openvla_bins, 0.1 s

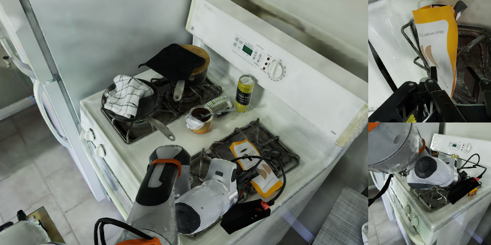R 195 153 889, 58 -14 80, -64 54 55, 38. Camera 863, 0 -64 -77

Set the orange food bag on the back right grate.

128 128 128 128 128 128 115
